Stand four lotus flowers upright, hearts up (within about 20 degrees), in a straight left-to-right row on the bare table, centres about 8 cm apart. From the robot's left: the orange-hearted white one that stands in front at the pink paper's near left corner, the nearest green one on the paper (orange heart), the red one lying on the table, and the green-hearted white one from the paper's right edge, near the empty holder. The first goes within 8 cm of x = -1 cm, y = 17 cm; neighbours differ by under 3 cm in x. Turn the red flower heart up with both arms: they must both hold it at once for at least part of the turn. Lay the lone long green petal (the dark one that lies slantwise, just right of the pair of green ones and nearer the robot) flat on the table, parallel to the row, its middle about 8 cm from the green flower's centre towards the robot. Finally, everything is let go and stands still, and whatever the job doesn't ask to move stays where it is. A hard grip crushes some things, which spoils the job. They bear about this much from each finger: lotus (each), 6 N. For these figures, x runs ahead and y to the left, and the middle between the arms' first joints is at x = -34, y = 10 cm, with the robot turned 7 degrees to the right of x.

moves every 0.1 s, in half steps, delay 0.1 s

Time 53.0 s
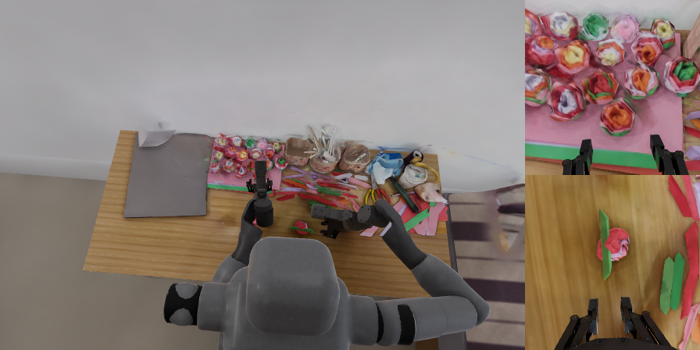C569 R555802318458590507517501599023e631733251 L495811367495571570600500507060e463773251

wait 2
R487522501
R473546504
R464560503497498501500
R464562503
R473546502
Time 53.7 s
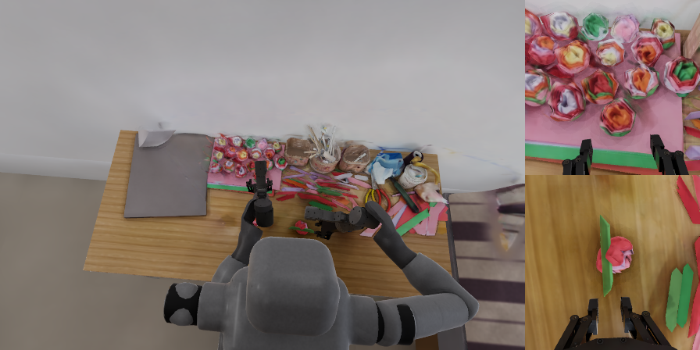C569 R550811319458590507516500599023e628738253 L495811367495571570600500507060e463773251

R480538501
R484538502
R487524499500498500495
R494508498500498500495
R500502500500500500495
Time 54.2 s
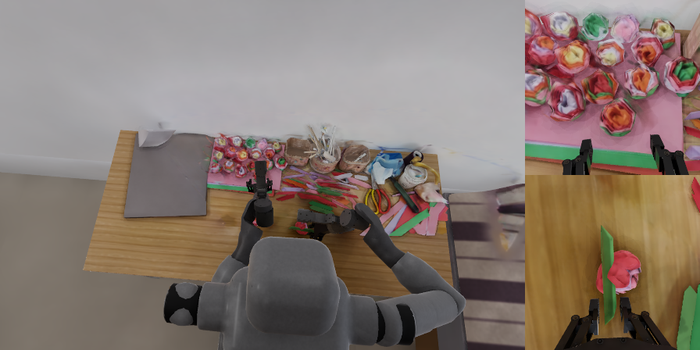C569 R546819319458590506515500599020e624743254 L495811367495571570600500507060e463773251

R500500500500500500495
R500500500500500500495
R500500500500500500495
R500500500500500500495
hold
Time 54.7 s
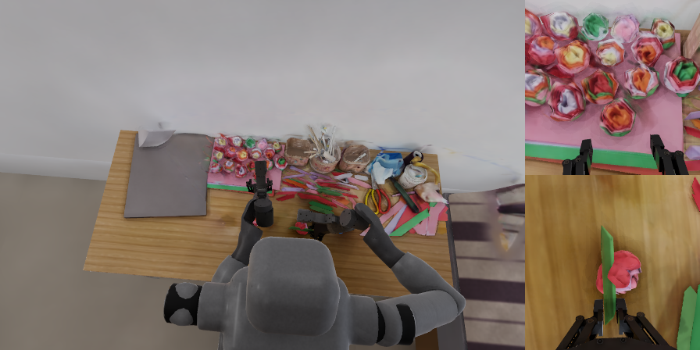C569 R546819319458590506515500599011e624743254 L495811367495571570600500507060e463773251

hold
hold
hold
hold
R499498491
R497496481
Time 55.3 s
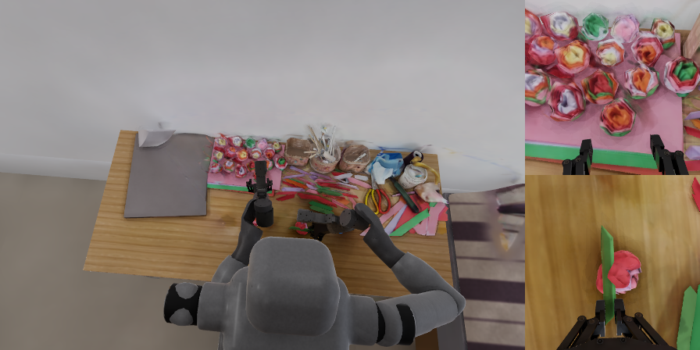C569 R546819319458590506515500599010e624743254 L495811367495571570600500507060e463773251

R497484481
R499472487
R499460491
R499454491
R500470496
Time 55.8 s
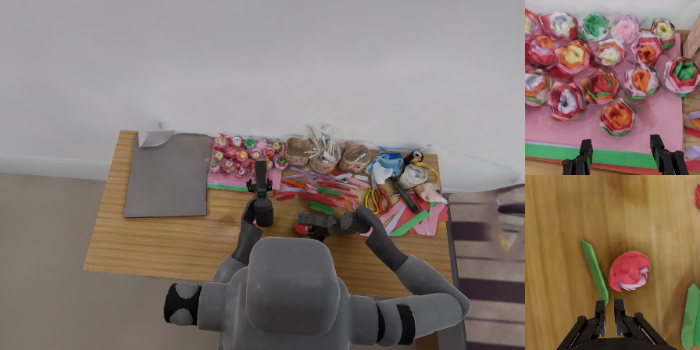C569 R545813315458590506515501599010e626741253 L495811367495571570600500507060e463773251

R502488501
hold
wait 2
L499516513500494500500
L499532525500488500500
L499546534500486500500
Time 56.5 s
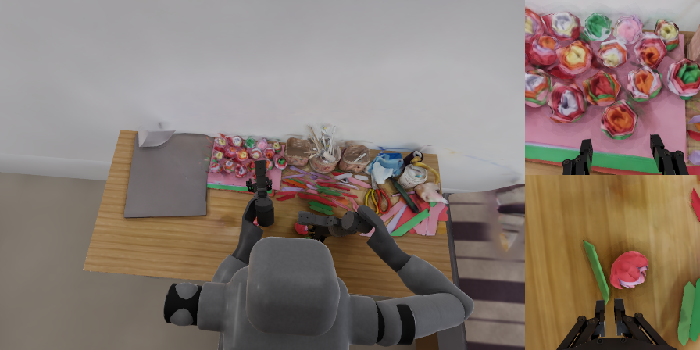C569 R545811315458590506515500599010e627739252 L495814370492571570599500511060e464773254

L498552538500486500500e490498552
L498546533498492499500e474498554
L491534533
L497518518500500500495
L500506504500500500495
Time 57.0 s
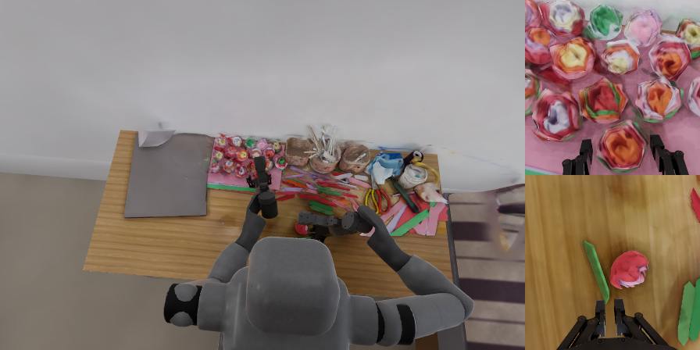C569 R545811315458590506515500599010e627739252 L494823377488571569598500517060e463772263

L502500501500500500495
L500500500500500500495
L500500500500500500495
L503500499500500500495
L503500499500500500495
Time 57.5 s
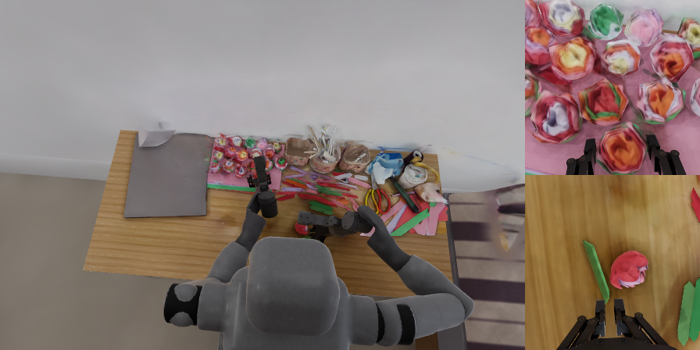C569 R545811315458590506515500599010e627739252 L494824378488571569598500517052e463772263

L503500499500500500495e492500503
L500500500500500500495e492500503
L497500501500502500495
L500500500500500500495
L498500499500500500495
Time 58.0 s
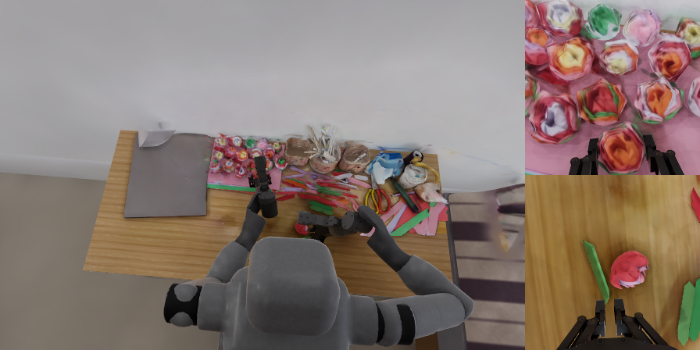C569 R545811315458590506515500599010e627739252 L494824378488571569599500517044e462772264

L500500500501500498495
hold
hold
hold
L502480494500500500509
L501458492
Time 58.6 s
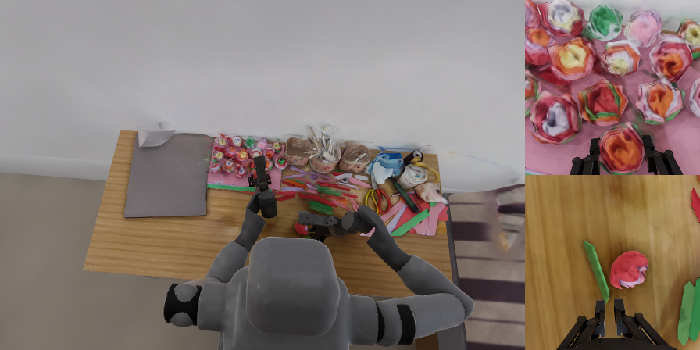C569 R545811315458590506515500599010e627739252 L494823377488571569599500517042e462772264

L504438489
L505428487e484500507
L505454493e480500512
L498480506
hold
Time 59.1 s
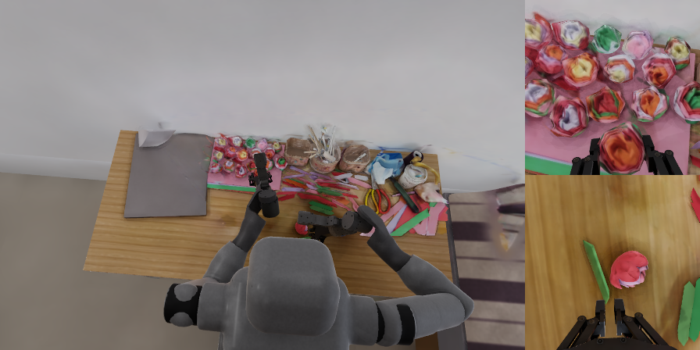C569 R545811315458590506515500599010e627739252 L494811375488571569598500517042e459772263

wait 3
R506494502496506505500 L506498491500510500500
R512490503492512510500 L510498480500520500500
R521488506490518513540 L511502466500528500500
R526484506487522516540 L514502458499534502500e422498485
R529484507487522516540 L514502454499536502500e416492489
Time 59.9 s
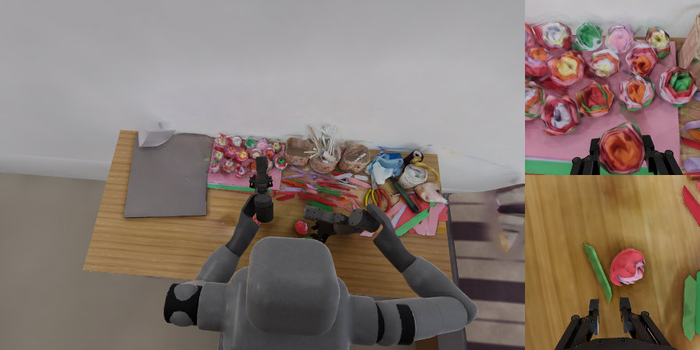C569 R547807316450587505524508597031e628738249 L497811371500571570600499501042e451772261

R529484507487522516523 L514500458502536501500
R528484507487524516511 L515502456500536500500
R529484507487524516500 L513504456499536502500
R530484505487522516500 L512502458499536502500
R530484505487522516500 L515502456499536502500
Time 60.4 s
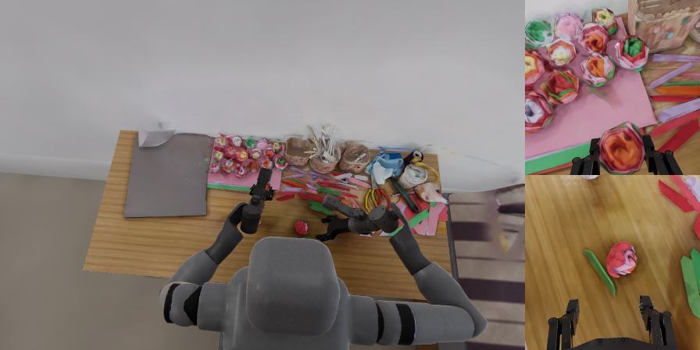C569 R554801318437577507542527587063e630735242 L502811359525571566594499465042e430768260

R528484505487522516500 L514500458500536500500
R528484505487524516500 L513500460502536501500
R528484505487524516500 L511500461502534501500
R530486505487522516500 L513500460502536501500
R530486505485522516500 L513498462501536503500
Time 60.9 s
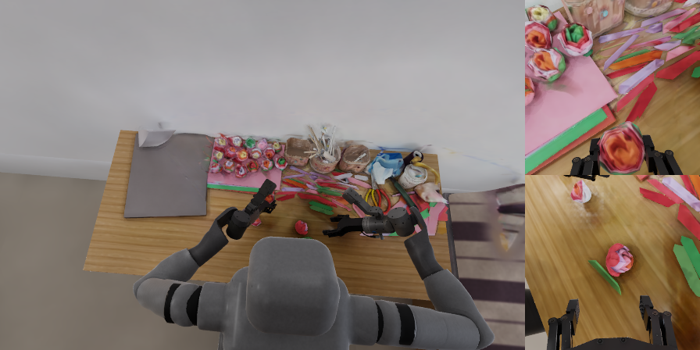C569 R559796319427567511551543574063e631733237 L506811348544571555579499439042e416761262

R528486505485524518500 L513498460501536503500
R528484505486524518500e491508473 L515498461502536501500
R529486503487522516500 L515500461500534500500
R525486503487522516500 L515520463500530500500
R523488502488518515500 L512538468502524501500
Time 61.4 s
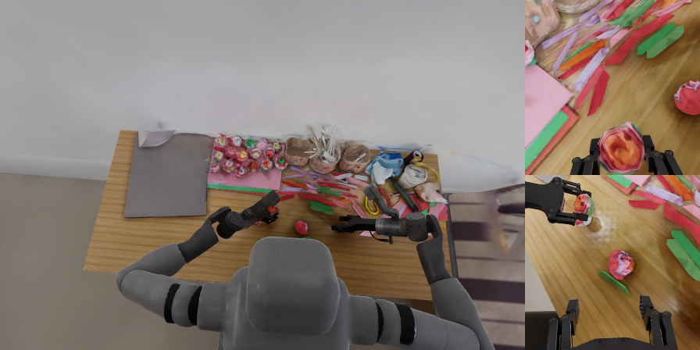C569 R566791320420557519556560557063e630733231 L511812337559571538555499417042e407752267

R518494503491514512500 L505544472499518502500
R512496503493510506500 L502536484499510502500
R509498499494508504500 L500532494
R508496501496506505500 L504528495
R506500500497504503500 L505524493
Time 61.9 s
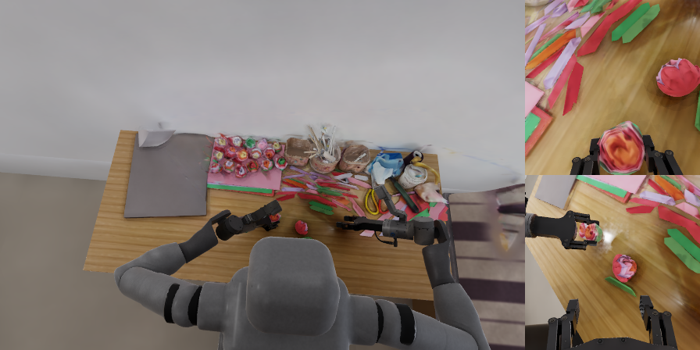C569 R570788321418551524556568547063e629734228 L512821333562571532545501411042e407752269

R504500500499504504500 L502520494
R503500499 L502518494
R504500500497504501500 L501516496
R504500501 L502516494
R502500501499504502500 L502514494
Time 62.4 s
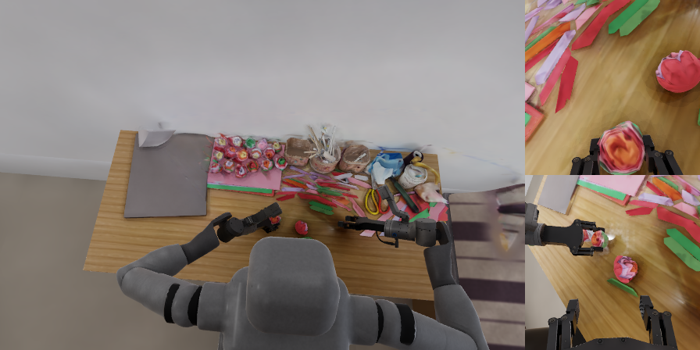C569 R570788321417550526556570544063e629734227 L513825332562571532545500411042e407753268

L503510497
Re506490502 L503506499500500500519
Re509488506 L503504499501500498519
R501506496 L501504498501500498512
L499504497
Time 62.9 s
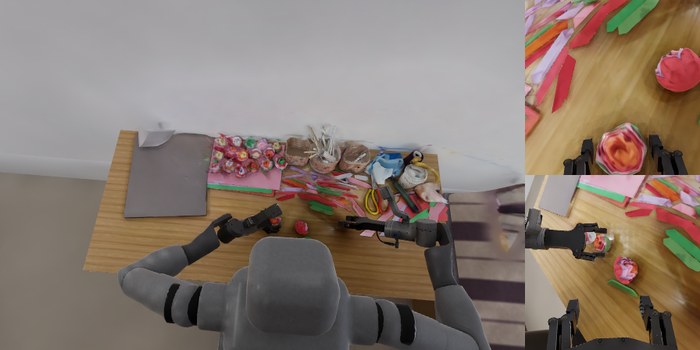C569 R571787321417550527556570543063e629733227 L513826332563571532545500411059e408753268

hold
hold
hold
hold
hold
